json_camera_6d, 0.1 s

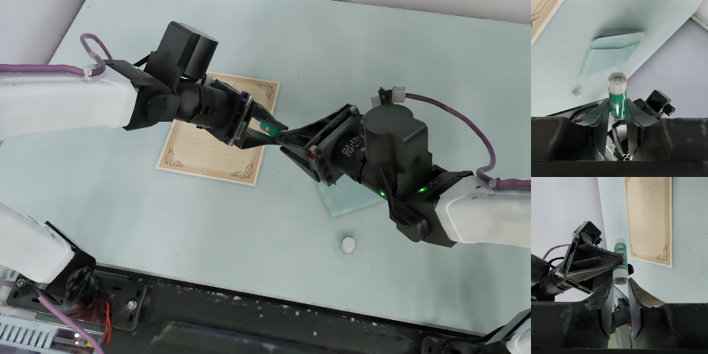R 34 -54 672, -58 -45 68, 35 61 71, 18. L 13 -71 693, 70 12 71, 40 -88 -26, 19. Camera 689, 0 -50 -87
{"right": {"position": [0.034, -0.054, 0.672], "rotation": [0.733, -0.651, 0.197, 0.350, 0.610, 0.711], "gripper": 0.018}, "left": {"position": [0.013, -0.071, 0.693], "rotation": [-0.592, -0.464, 0.659, 0.405, -0.878, -0.255], "gripper": 0.019}}

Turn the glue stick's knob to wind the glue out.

{"right": {"position": [0.036, -0.054, 0.672], "rotation": [0.418, -0.875, -0.243, 0.703, 0.143, 0.697], "gripper": 0.000}, "left": {"position": [0.013, -0.071, 0.694], "rotation": [-0.590, -0.463, 0.661, 0.406, -0.878, -0.253], "gripper": 0.000}}
